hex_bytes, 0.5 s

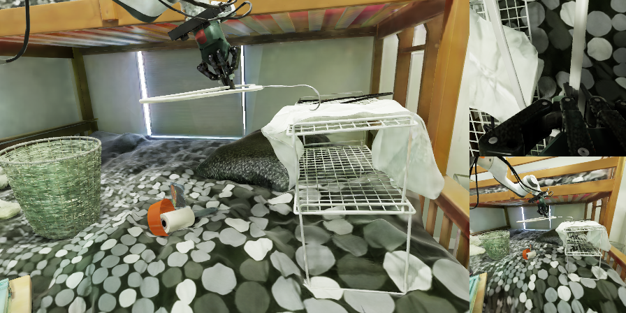R -16 45 810, 34 93 -14, -87 36 32, 11. Camera 492, -1 29 96, 100 5 0

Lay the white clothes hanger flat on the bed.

81D9D7AA08208E6A35FFF
